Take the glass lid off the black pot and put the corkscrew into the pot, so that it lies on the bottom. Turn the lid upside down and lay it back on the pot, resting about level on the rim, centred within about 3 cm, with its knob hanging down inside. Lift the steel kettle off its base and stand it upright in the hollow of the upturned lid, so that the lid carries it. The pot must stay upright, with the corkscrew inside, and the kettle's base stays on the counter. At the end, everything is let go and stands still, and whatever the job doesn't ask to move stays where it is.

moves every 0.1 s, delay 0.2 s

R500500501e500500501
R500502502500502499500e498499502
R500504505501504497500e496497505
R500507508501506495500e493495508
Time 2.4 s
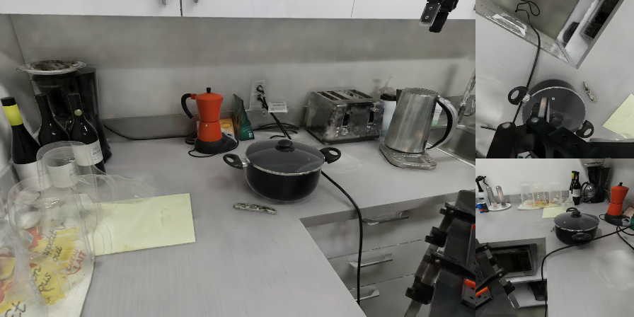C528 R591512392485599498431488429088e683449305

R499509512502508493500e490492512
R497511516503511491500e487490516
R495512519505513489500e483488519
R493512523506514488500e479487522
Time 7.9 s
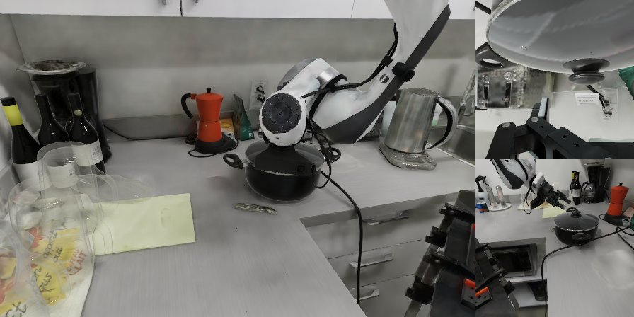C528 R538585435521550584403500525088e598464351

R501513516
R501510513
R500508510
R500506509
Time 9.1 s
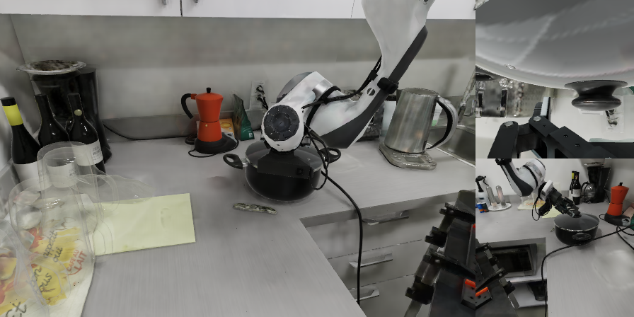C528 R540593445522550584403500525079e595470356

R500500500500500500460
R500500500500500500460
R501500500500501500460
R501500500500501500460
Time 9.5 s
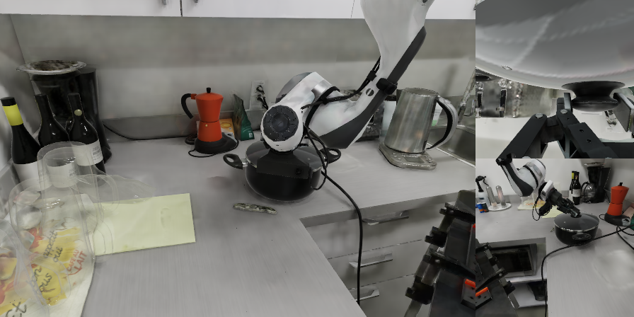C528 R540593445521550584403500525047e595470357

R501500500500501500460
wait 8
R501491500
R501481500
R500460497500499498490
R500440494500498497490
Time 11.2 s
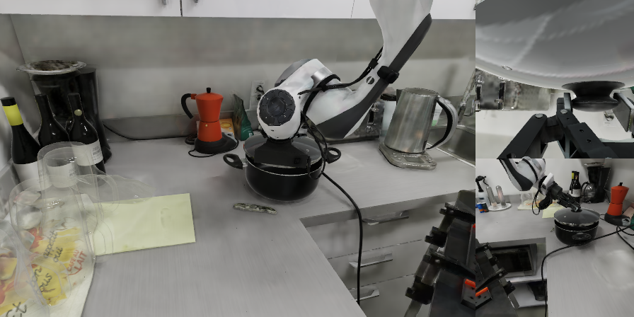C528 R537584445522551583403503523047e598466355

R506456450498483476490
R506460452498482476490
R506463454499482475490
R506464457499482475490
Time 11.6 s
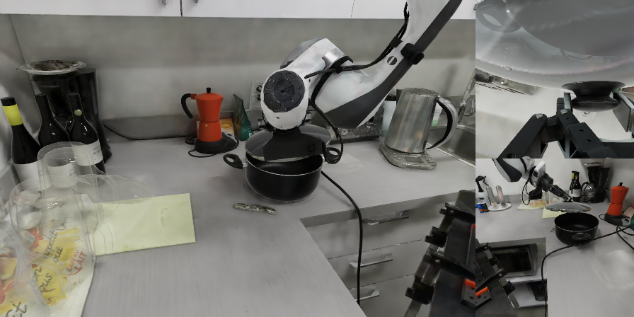C528 R535575432519551584403523508047e604458349

R506466458499483475490
R506467458500483475490
R505469459500482475490
R505471460500482475490
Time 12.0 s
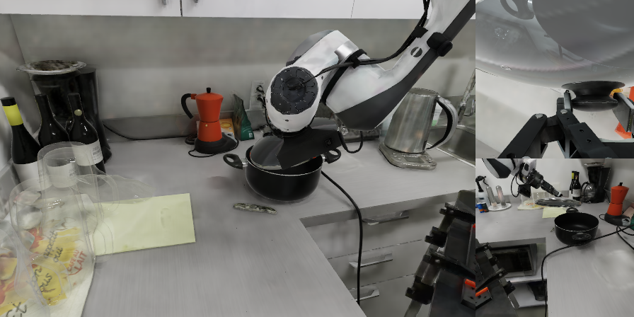C528 R534570420516550585411544491047e607455344

R505473461500482475490
R506473462501483475490
R505475462501483476490
R505477463502483476490
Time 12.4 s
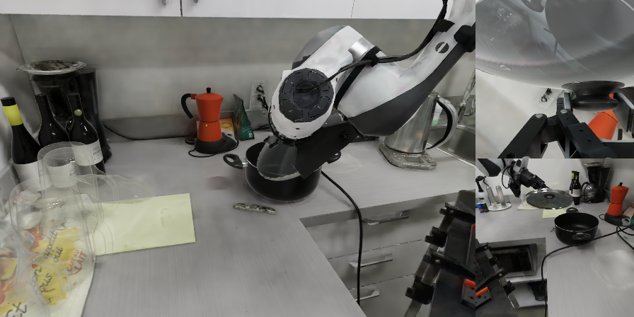C528 R533568408513549586426563475047e609452340

R504479464502482475490
R505480465502482475490
R504481466502483475490
R504482467503483475490
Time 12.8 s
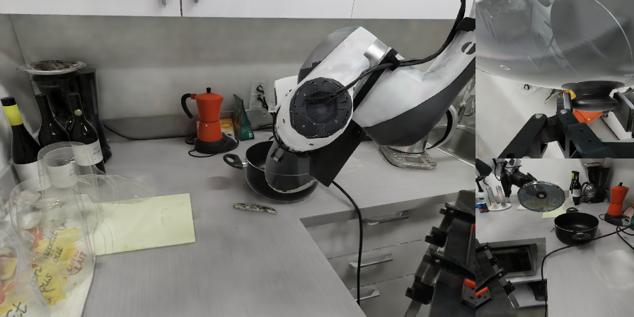C528 R532568397510548587447577464047e610452337

R504483468503483475490
R504486468503483475490
R503488469503483475490
R502490470504483475490
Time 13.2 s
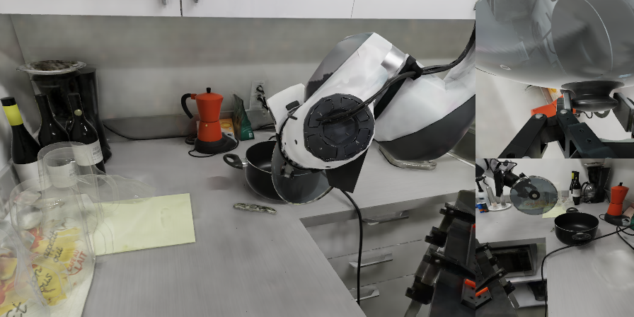C528 R531569387507547588473586456047e610451334

R502493471504483475490
R501496472505484475490
R501498472505484475490
R500499473505484475490
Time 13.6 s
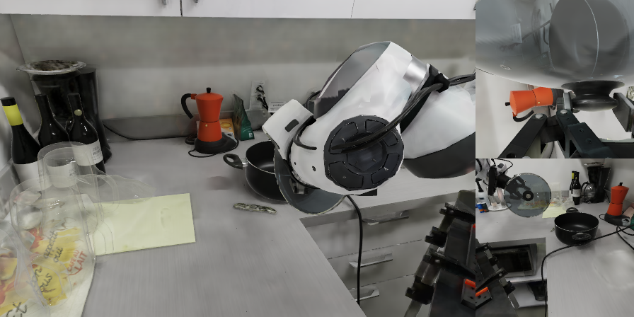C528 R530571377503546589501589454047e609452332

R498500474506484475490
R497500475506484475490
R496501476506484475490
R494502476506484475490
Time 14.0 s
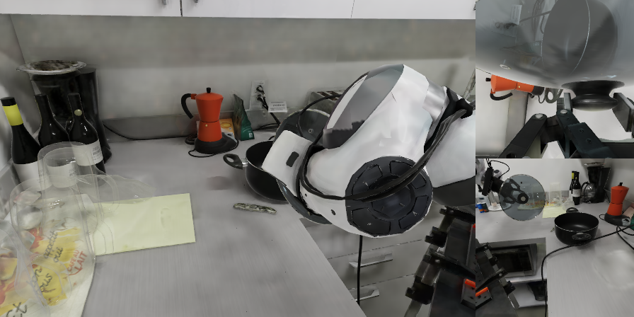C528 R531576369500545589529585457047e606454329

R493502477507484475490
R492503478507483475490
R492504479508483476490
R492505480508483476490
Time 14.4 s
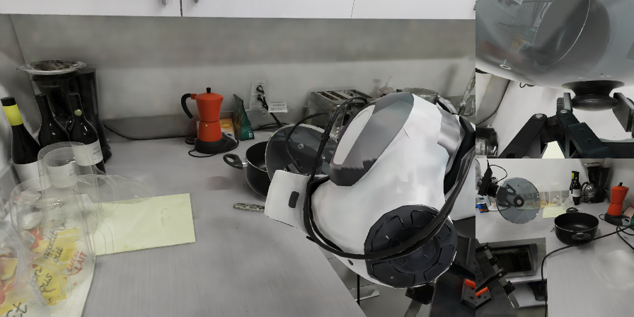C528 R531581361498545589555575464047e602457327

R491505481509483476490
R490505482509482476490
R489506483509482476490
R489506484509482477490
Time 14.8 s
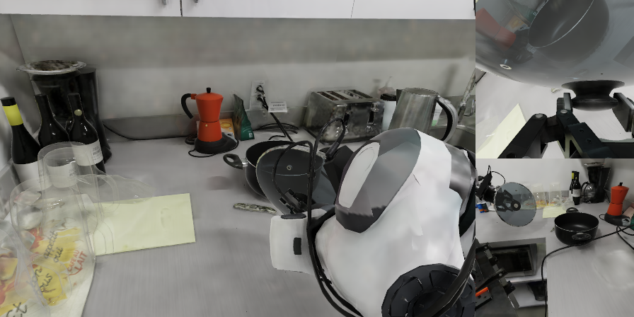C528 R531588354495544590576560475047e597461325

R489507485510483477490
R489507486510483477490
R489507487510483477490
R488508488510482477490
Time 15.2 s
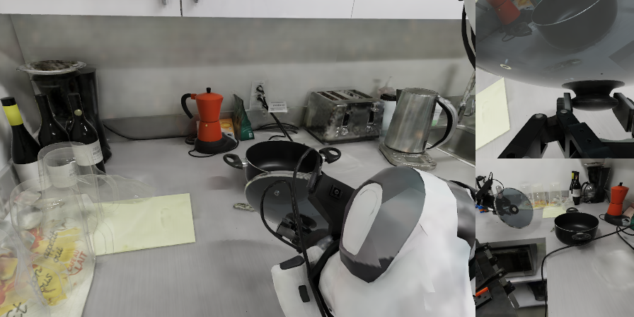C528 R530595349492543590591540489047e592466323

R489508490510482477490
R489508492511482477490
R490509494510485481490
R490510495509487485490
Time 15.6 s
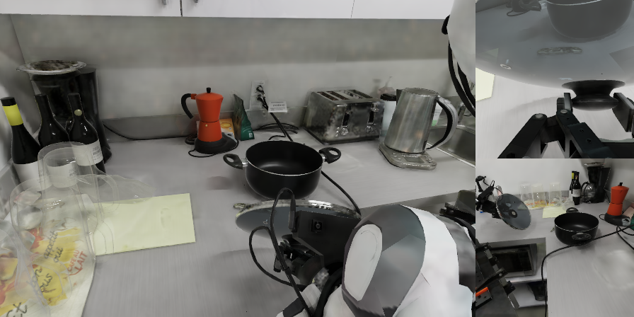C528 R529603345489542590598517504047e587472321

R490512497508491491490
R489513499507493495490
R489513499507494498490
R489511499506495500490
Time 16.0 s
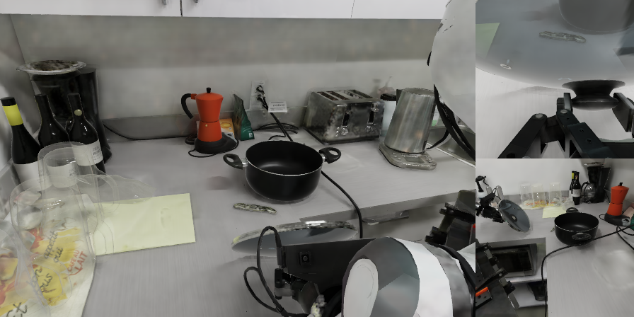C528 R529611343487541590599501513047e583479320

R490507498505495500490
R492506497505496501490
R492504497505496501490
R493503496504496502490
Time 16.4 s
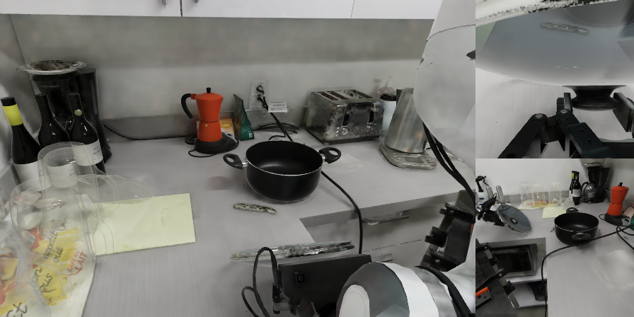C528 R529617342487540591599499515047e580484319

R493499498504496502490
R493498498504496502490
R493497499504497503490
R493498498504497503490
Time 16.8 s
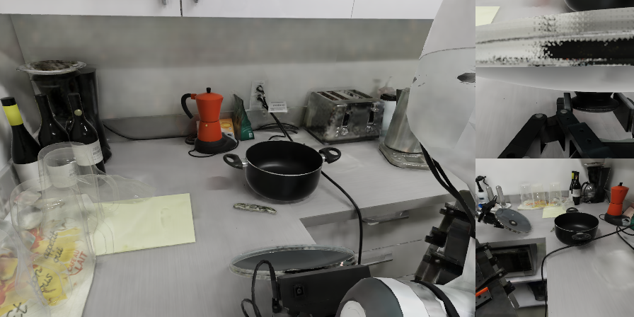C528 R529620341487540591599498515047e579488318

R494499498505496503490
R494498498505496503490
R494496499504496503490
R493493500504496503490
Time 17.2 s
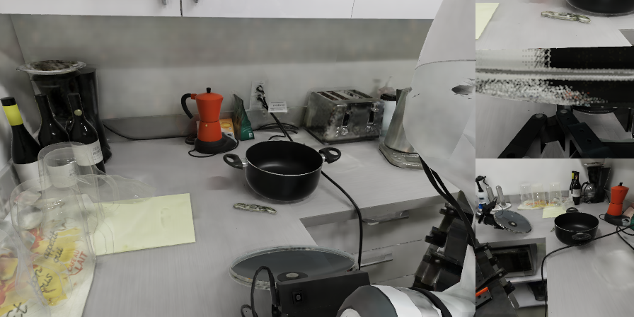C528 R529623340487540591599498515047e578489318

R492490501504496503490
R492489501504496503490
R492488501504496503490
R493489501504497503490
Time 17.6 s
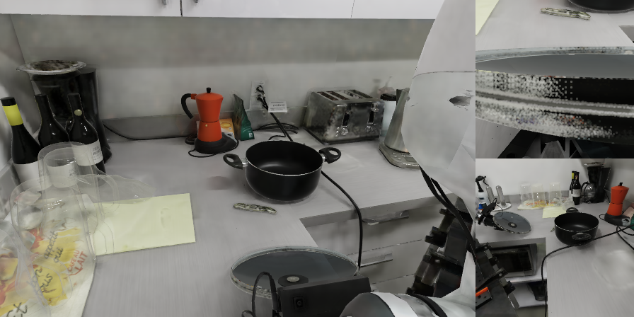C528 R529624339487540591599498515047e578491317

R495490501503498502490
R497491501
R499493501
R500494502
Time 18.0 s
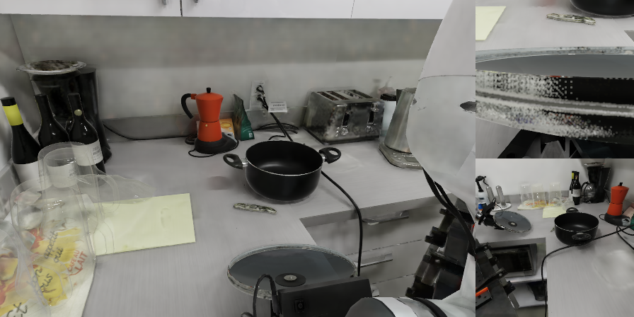C528 R528623339484537592598500518047e578491315

R501495502
R501497502
R502498501
R503499501
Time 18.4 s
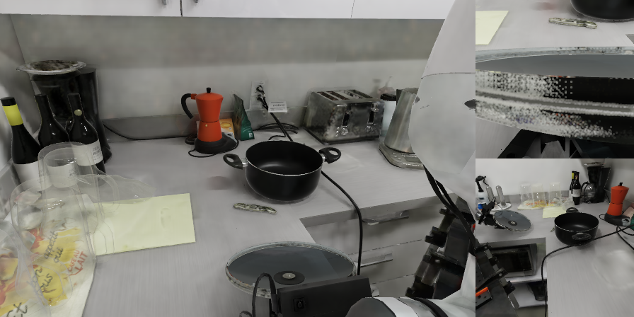C528 R527621340483536592598500518047e578491315

R503500500
R503500500
hold
hold
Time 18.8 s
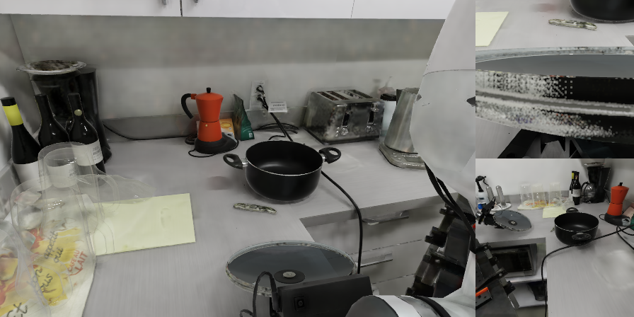C528 R527621340483536592598500518047e578490315

hold
hold
hold
R500501499500500500526
R500501500500500500526
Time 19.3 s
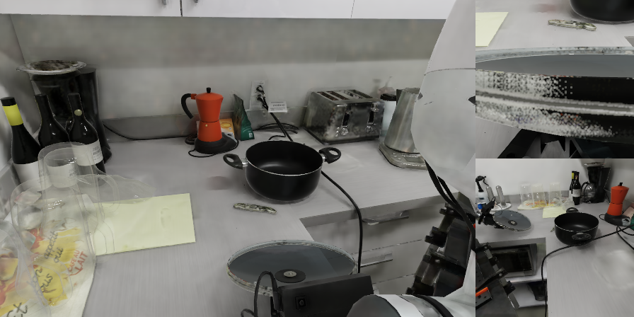C528 R527621340483536592598500518047e578490315

R500502499500500500526
R500502500500500499518
R500502500500500499509
hold
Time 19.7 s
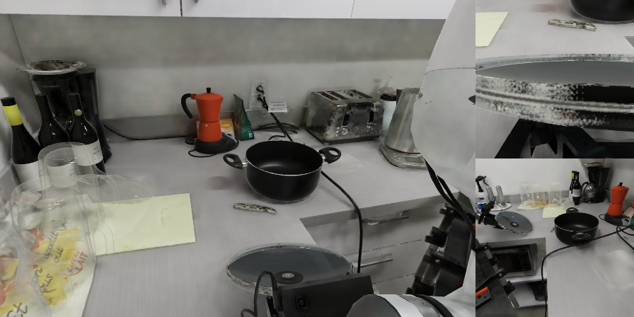C528 R527621340483536592598500518068e578490315

R501504499
R503506499
R503506499
R502506499
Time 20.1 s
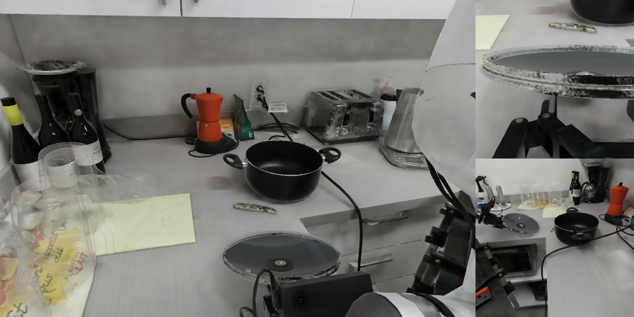C528 R527620340483535592598500518073e579489315

R501506499
R500505498
R503503484
R505501469
R507499464
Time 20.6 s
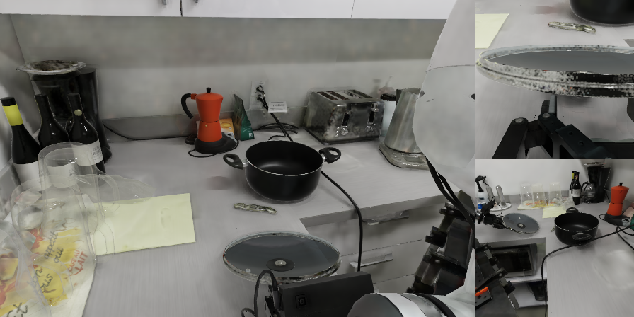C528 R527620340483535592598499518073e579489315

R507496458
R507494456
R506494460
R506491460501502501500
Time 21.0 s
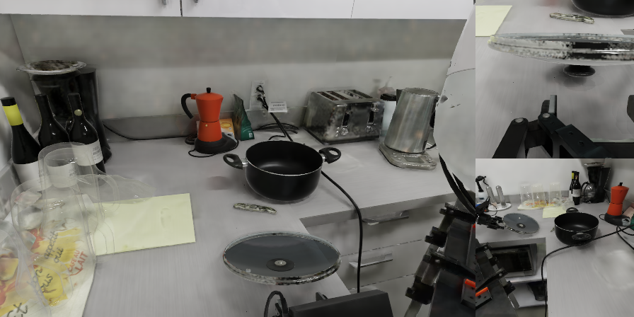C528 R529620331482537591598499520073e579489312

R506488460499502500500
R505488467
R505474468495502499500
R505459468490502498500
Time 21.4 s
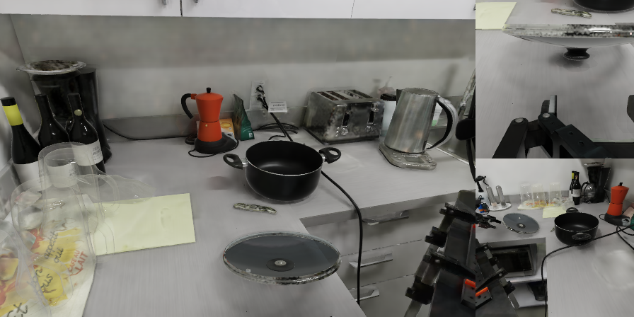C528 R532618317482539590598499520073e581489307

R505440469485502497500
R505427471480501497500
R505442485484501498500
R505462498490500499500
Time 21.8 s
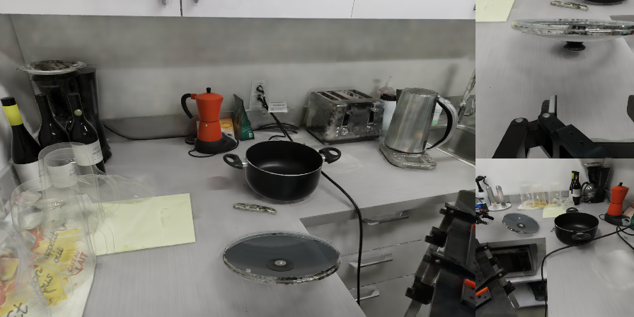C528 R533609305485548587598499518073e584482308

R507484505495500500500
R508499504
R507504502
R504502500
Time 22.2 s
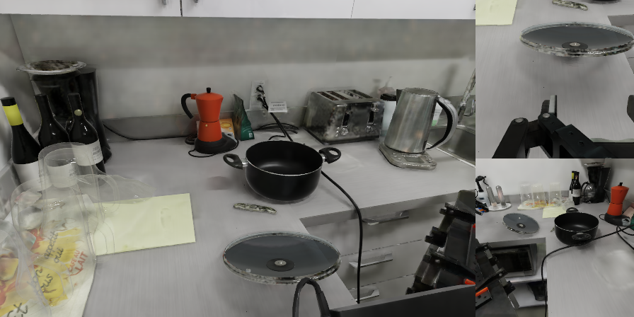C528 R533596302485556582598500518073e591470313

hold
R500498500
R499497501
R500497501
